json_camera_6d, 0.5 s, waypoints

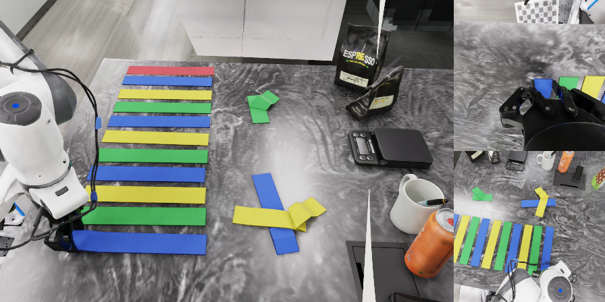R -321 183 801, -2 72 70, 1 -70 72, 49. Camera 711, 1 -72 -70
{"arm": {"position": [-0.321, 0.183, 0.801], "rotation": [-1.000, -0.026, -0.007, 0.013, -0.696, 0.718], "gripper": 0.049}}

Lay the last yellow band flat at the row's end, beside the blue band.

{"arm": {"position": [-0.323, 0.178, 0.800], "rotation": [-1.000, -0.016, 0.002, 0.013, -0.696, 0.718], "gripper": 0.067}}
